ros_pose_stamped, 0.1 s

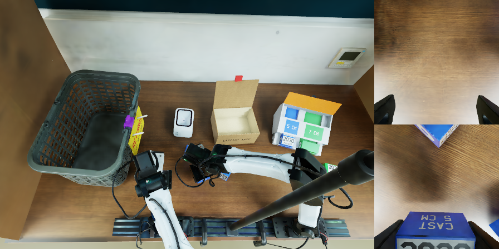R 204 119 75, 23 11 -97, 43 -90 0, 57. L 166 294 104, 42 1 -91, 2 -100 0, 75. Camera -119 211 940, 54 -3 -84, 0 -100 4
right_pose: {position: {x: 0.2039, y: 0.1188, z: 0.0750}, orientation: {x: -0.967, y: -0.220, z: -0.123, w: 0.028}}
right_gripper: {position: 0.0572}
left_pose: {position: {x: 0.1661, y: 0.2943, z: 0.1036}, orientation: {x: -0.977, y: -0.011, z: -0.215, w: 0.004}}
left_gripper: {position: 0.0755}

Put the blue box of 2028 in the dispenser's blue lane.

right_pose: {position: {x: 0.2253, y: 0.1029, z: 0.0943}, orientation: {x: -0.970, y: -0.197, z: -0.144, w: 0.023}}
right_gripper: {position: 0.0516}
left_pose: {position: {x: 0.1661, y: 0.2942, z: 0.1036}, orientation: {x: -0.976, y: -0.010, z: -0.216, w: 0.004}}
left_gripper: {position: 0.0756}
